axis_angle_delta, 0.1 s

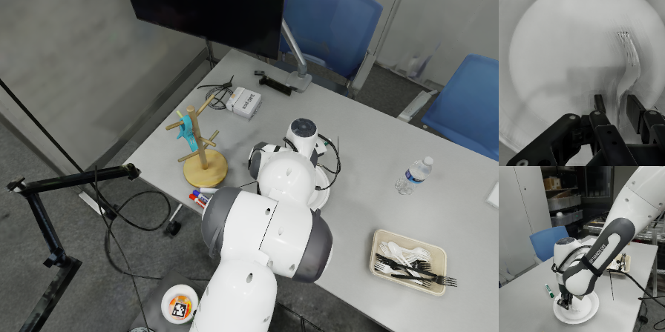R 683 113 22, 10 2 -99, -15 99 0, 29. Camera 120 -36 1068, 43 26 -87, 51 -86 0

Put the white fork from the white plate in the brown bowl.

position: 0.2 0.1 0.0; gripper: 0.0
